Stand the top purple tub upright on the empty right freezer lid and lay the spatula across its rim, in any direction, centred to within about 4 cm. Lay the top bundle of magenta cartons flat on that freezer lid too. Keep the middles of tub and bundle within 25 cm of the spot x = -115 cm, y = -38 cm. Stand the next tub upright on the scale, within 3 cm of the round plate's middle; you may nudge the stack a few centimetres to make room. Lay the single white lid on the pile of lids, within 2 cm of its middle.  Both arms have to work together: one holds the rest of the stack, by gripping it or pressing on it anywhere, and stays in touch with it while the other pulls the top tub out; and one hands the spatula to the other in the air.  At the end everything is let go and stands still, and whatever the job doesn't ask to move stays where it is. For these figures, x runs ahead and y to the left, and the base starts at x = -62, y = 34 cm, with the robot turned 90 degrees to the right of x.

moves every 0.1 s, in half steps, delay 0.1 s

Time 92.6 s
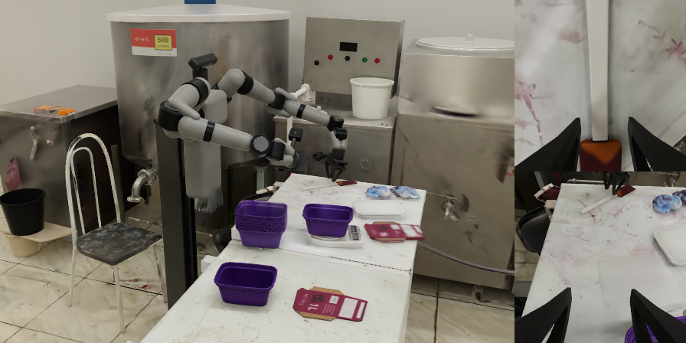C520 R531647668529553579594500466050e430593634 L577696770481598495467498594039e516618807

L515474499
L510480498
L512480498
L512480498
L513482500
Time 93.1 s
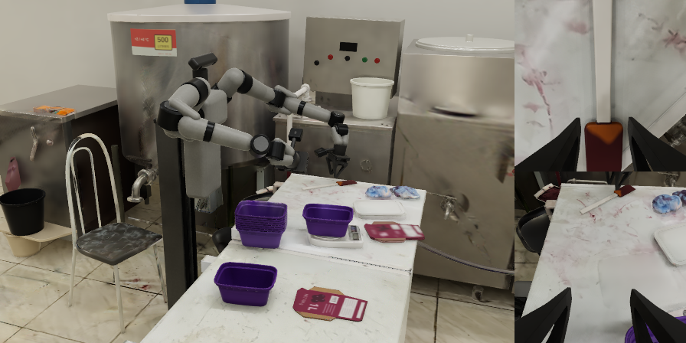C520 R531647668529553579594500466050e430593634 L578694770482598495467499595039e516616807

L509486501
L506488500
L504492500
L503496501
L502498499
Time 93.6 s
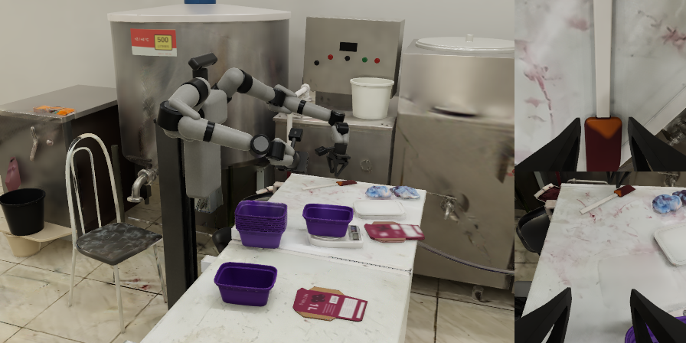C520 R531647668529553579594500466050e430593634 L579692770483598495467499594039e516616807

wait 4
L500526500
L498552501
L493560498
L485556495
L492538495
L499526496
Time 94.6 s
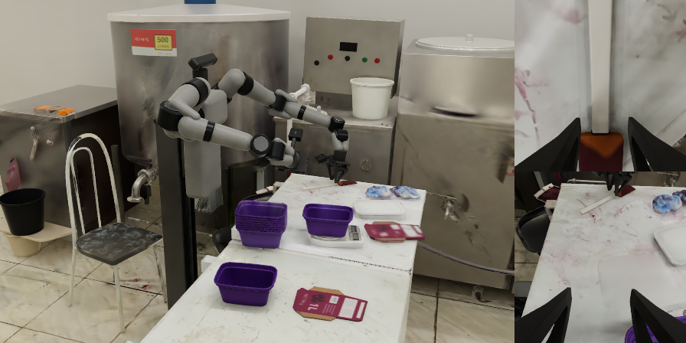C520 R531647668529553579594500466050e430593634 L580701771484599496466498594039e516620805

L498516494
L494510496
L495508498498502501484
L495506498498502501484
L495506498499502503492
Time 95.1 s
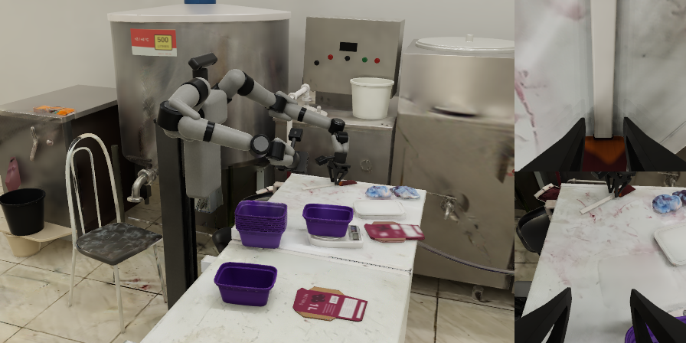C520 R531647668529553579594500466050e430593634 L580703771484599496466499594027e517622804

L496506500
L497504499
hold
hold
hold
L498502501
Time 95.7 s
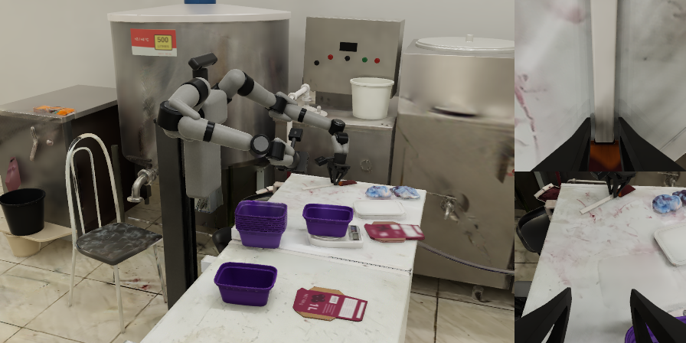C520 R531647668529553579594500466050e430593634 L580703770483598495467499594022e517622804

L500504500
L500504500
hold
L499500498500500500477
L500498500499500498477
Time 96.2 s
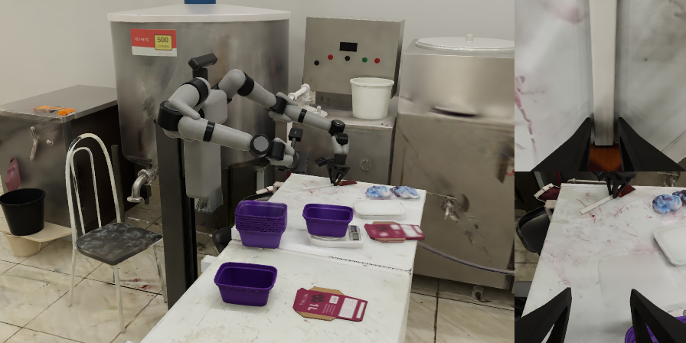C520 R531647668529553579594500466050e430593634 L580704770483598495467499594019e517623804

L500498500499500498485
L499500498500500500485
L500498506502498499485
hold
L501498504
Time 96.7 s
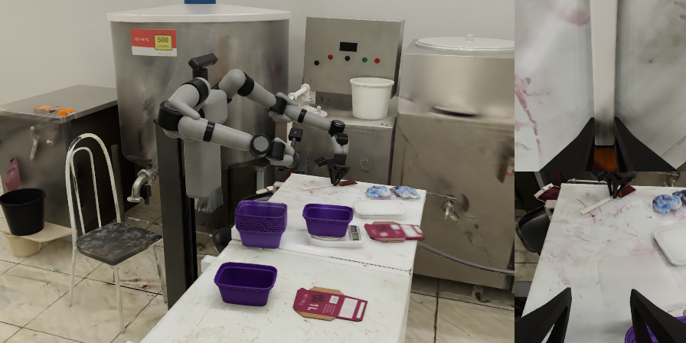C520 R531647668529553579594500466050e430593634 L580704770484599495467500595016e517622804

hold
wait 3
L499472498
L499444498
L492424479499492498490
L488418462501480497490
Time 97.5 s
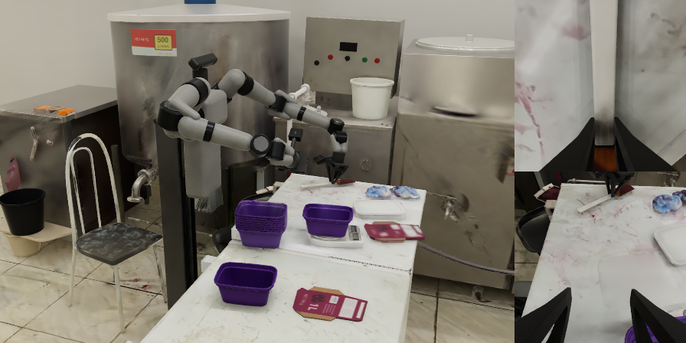C520 R531647668529553579594500466050e430593634 L578700768482598494466499594016e516619806

L465422430501472497490
L453430413502464499490
L446428401499462498490
L452424400499460496490
L450426399499462498490
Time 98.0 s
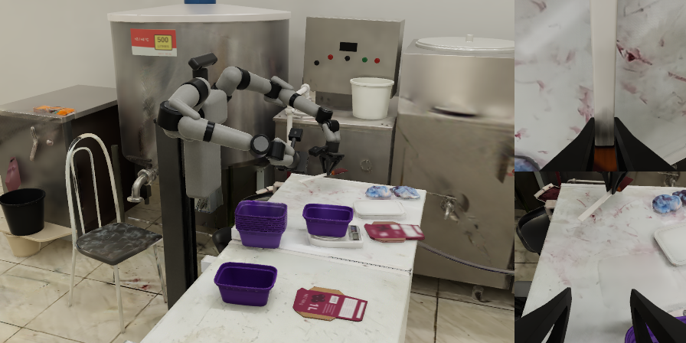C520 R531647668529553579594500466050e430593634 L567683748485598490439499579016e512606813

L448428395499462498490
L446428390499462498490
L441428381497464499490
L445430386497466497490
L445434392497468497490
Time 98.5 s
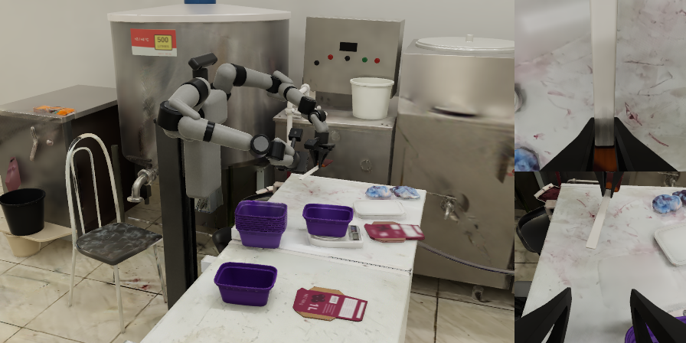C520 R531647668529553579594500466050e430593634 L554667723491599487413499550016e515600806

L452448411497476499490
L462456427497484499490
L481474460498492501490
L494488483
L500494496
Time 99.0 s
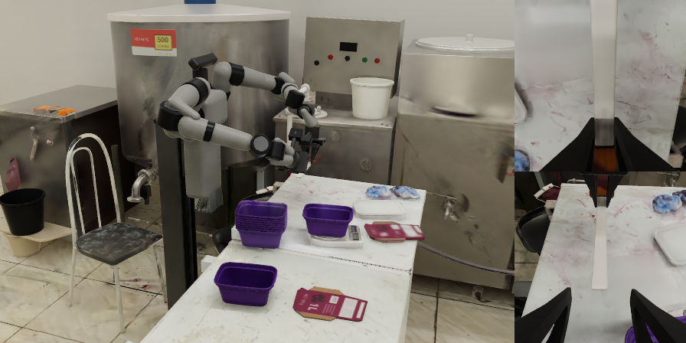C520 R531647668529553579594500466050e430593634 L545658707493599485406499535016e520599793

L501494497
L501494497
L501494497
L501494497
L501494497
L502496499
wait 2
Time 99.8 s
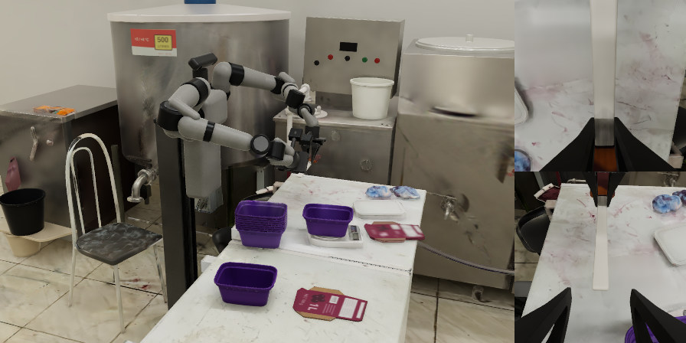C520 R531647668529553579594500466050e430593634 L545658707493599484406499535016e520599793

hold
R506514517500500500491
R513528536500500500491
R515540548500500500495
R514546555
R512538543
R511528534
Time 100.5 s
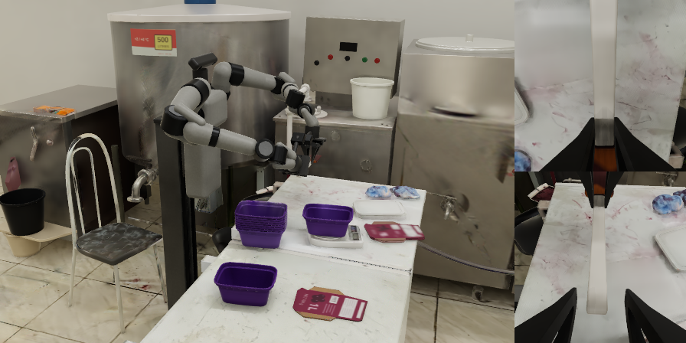C520 R534653675531553579593499464040e433596634 L545658707493599484406499535016e520599793

R509526529
R507526530
R503518520
R500510511
R499504503
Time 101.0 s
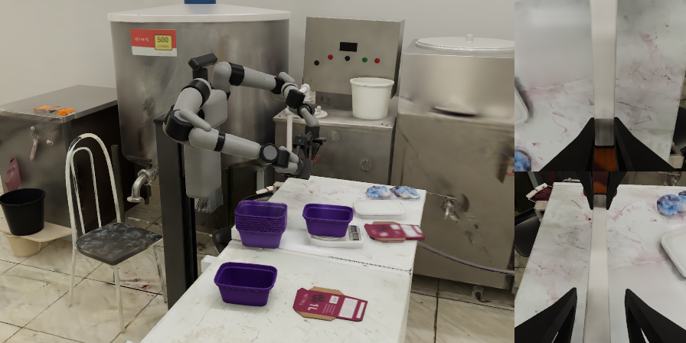C520 R536657681531553579593499464040e436600633 L545657707493599484406499535016e520599793

R499504503
R499504503498498501460
R499504503498498501460
R499502503500500500475
R501502502500500500482
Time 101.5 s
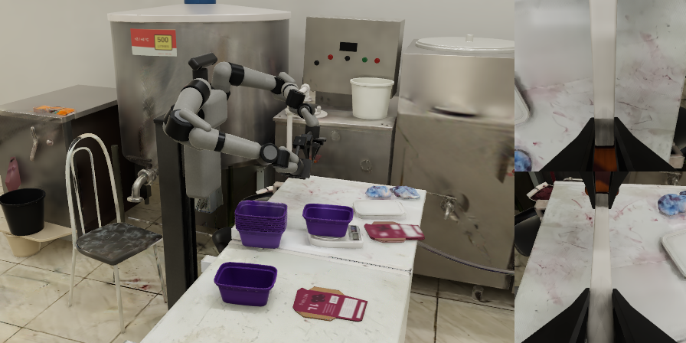C520 R536658681530553579594499465019e436600633 L545657707494599484406500535016e520599793

R501502502500500500483
R501502502500500500483
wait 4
L500498500500500500540
L500498500500500500540
L500500500500500500538
R503492497 L500500500500500500517
R501494497
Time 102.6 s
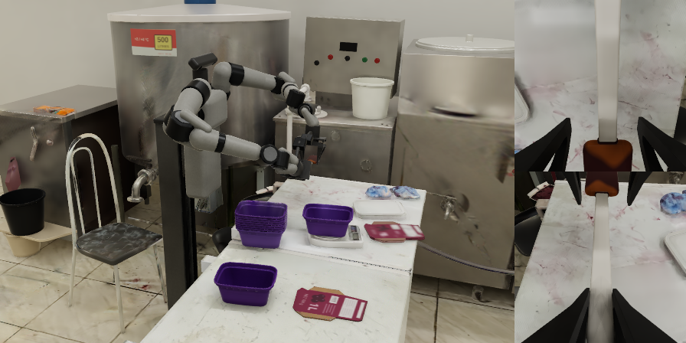C520 R535659682530553579594500465019e437601633 L545657707494599484406500534057e520599793

R501494497
R501494497
R501496497
R501496497
R500496500
L506472515
L510442528
L520424554
L522430571
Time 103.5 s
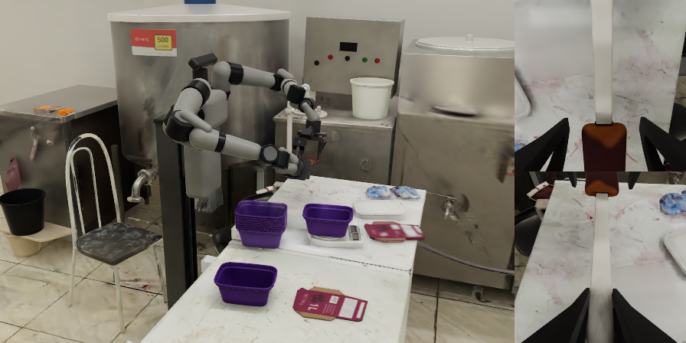C520 R536659681530553579594499465019e436600633 L546651710493598484406499535059e518595797

R482498468500510500490 L519464604
R464500439500520500490 L521486626
R442504402499534503490 L522498635
R429508388499538503490 L519506632503494501500
R425506383501540502490 L512506602
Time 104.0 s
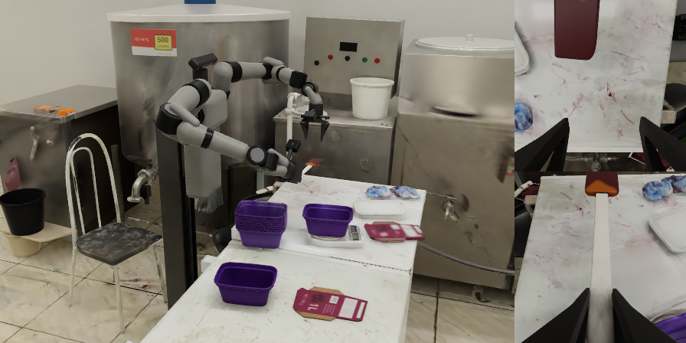C520 R529658669542553573587498451019e427594634 L552643736494598484407501536059e505586815

R427504382501540502490 L511504581
R426504387501540502490 L504502541
R427506384500540500490 L501502515
R427510382500540500490
R425516378501542502490 Le496490495
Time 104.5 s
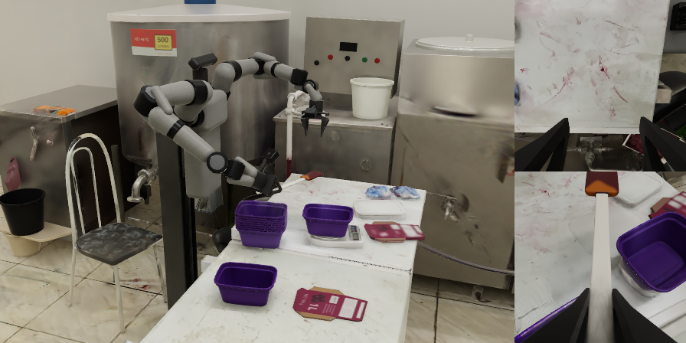C520 R513658644562553558569499428019e412583640 L553643750494599485406500534059e496583823

R427520382501540502490 Le498490494
R427522384500540500490
R427526384500540500490 L501496497
R426532387501540502490
R427536388501538502490
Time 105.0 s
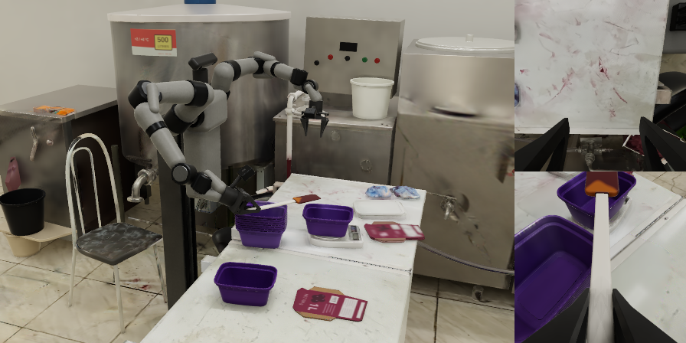C520 R494663611579552531537499407019e408580642 L553643750494599484406500534059e496582823

R426538391500538500490
R428542392500538500490
R432546397503536501490
R435546400503536501490
R434544401501536502490
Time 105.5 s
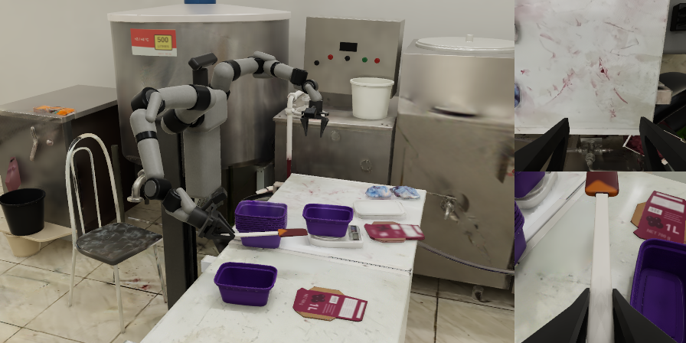C520 R476671582585553502503498400019e411586640 L553643749494599484406500534059e496582823

R442542417500530500490
R454538432502522499490
R477542466502512499490
R492550490
R499544503
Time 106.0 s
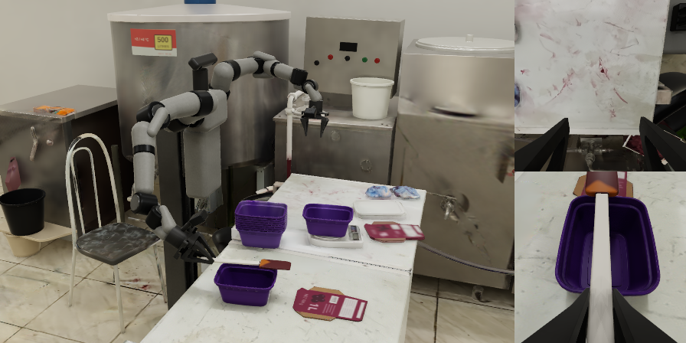C520 R464681564583553485483498401019e415595636 L553643750494599484406500534059e496582823

R501534502
R497514499
R499502496
hold
hold
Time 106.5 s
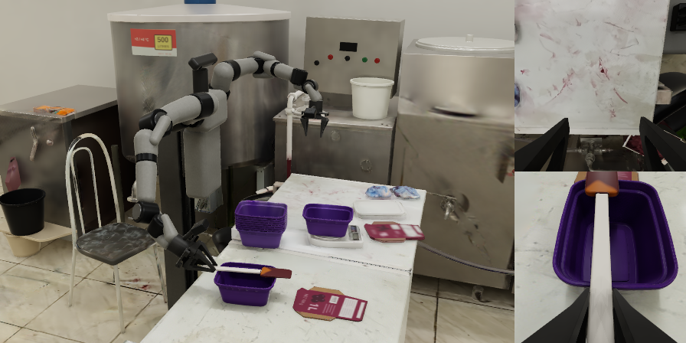C520 R465686565583553485483499401019e417600635 L553643750494599484406500534059e496582823

R497500499500500500528
R497498497500500500528
R497500499500500500523
R498502501500500500505
hold
hold
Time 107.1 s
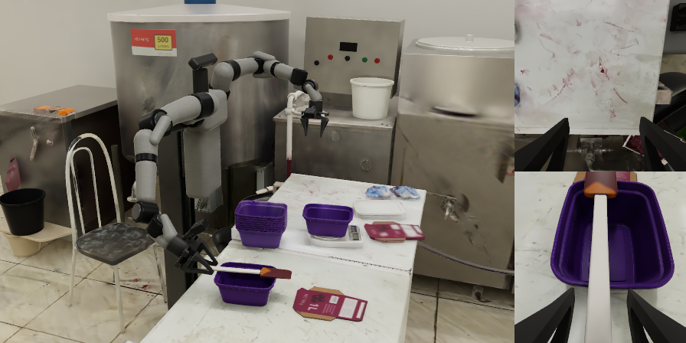C520 R465686564584553485483499401044e416599635 L553643750494599484406500534059e496582823

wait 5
R500472500
R500446500
R492420501
R480408497
R465406502
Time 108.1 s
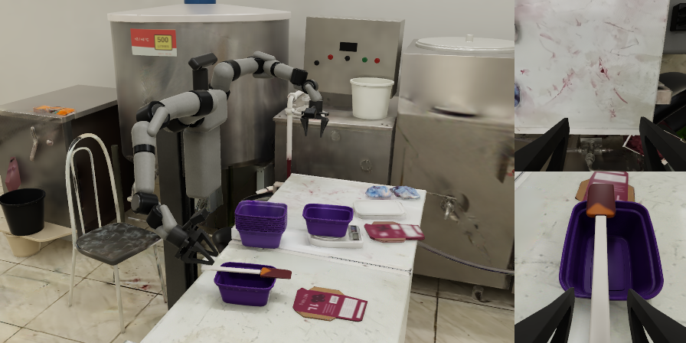C520 R465676565584552485483499402044e414593637 L553643750494599484406500534059e496582823

R460402506
R462414506
R469430503
R483468506
R492492507
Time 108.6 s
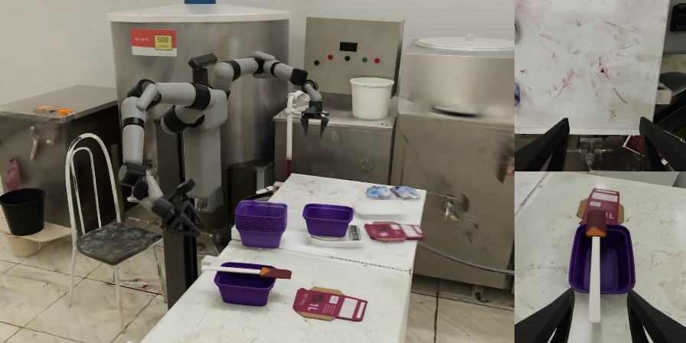C520 R456656564584552483482498402044e407579644 L553643749494599484406500534059e496582823

R499506509
R501506508
R500504506
R500504506
R499502503
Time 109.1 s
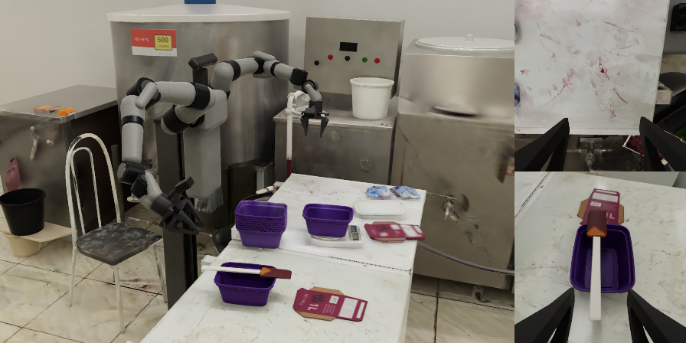C520 R456656565584552484482498402044e407578644 L553643749494599484406500534059e496582823

hold
hold
hold
hold
hold
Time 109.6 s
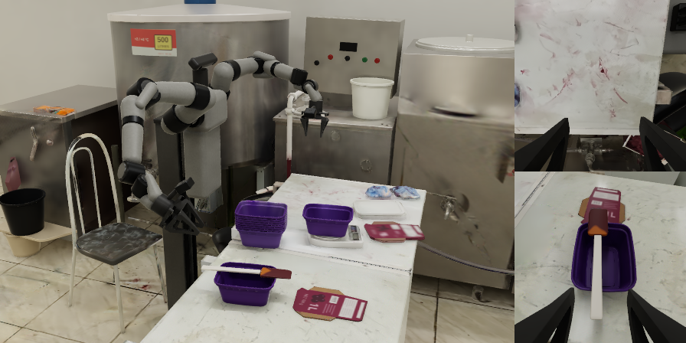C520 R456656565584553484482499402044e407578644 L553643749494599484406500534059e496582823

hold
hold
hold
hold
hold
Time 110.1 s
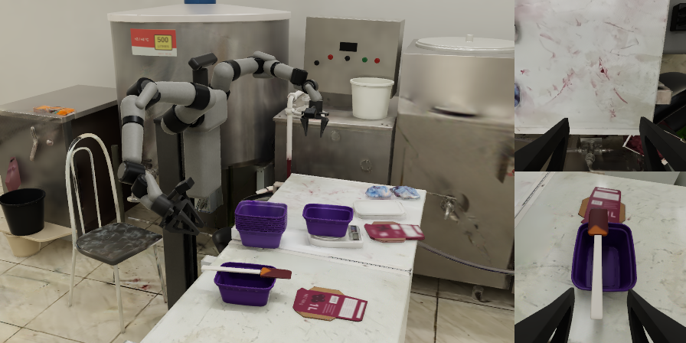C520 R456656565584553484482499402044e407578644 L553643749494599484406500534059e496582823

hold
hold
hold
hold
hold
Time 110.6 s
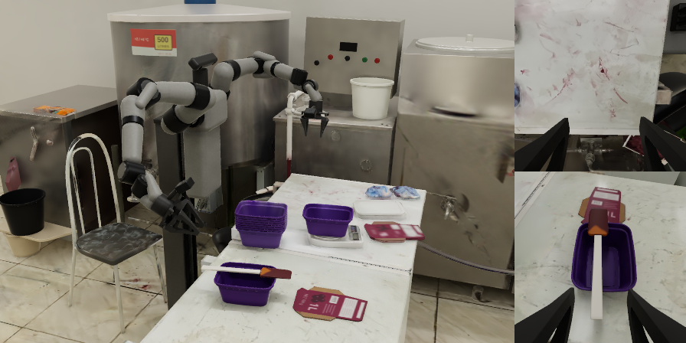C520 R456656565584553484482499402044e407578644 L553643749494599484406500534059e496582823

done
